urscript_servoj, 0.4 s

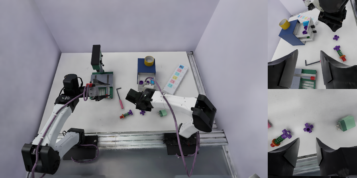R joints 61 87 63 -56 29 71, 184 -84 113, 50 -12 -86, -22 -98 1, 39. L joints -8 54 40 -12 69 49, 225 120 257, 18 -97 -14, -90 -11 -41, 55. Camera -184 -2 954, 51 -2 -86, -3 -100 1
servoj([1.0625, 1.5198, 1.0936, -0.9838, 0.5042, 1.2359]) # right
rq_move(140) # right
servoj([-0.1442, 0.9346, 0.6926, -0.2020, 1.2122, 0.8512]) # left
rq_move(92) # left

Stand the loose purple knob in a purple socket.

servoj([1.1157, 1.5587, 1.0101, -0.9180, 0.5125, 1.3485]) # right
rq_move(90) # left
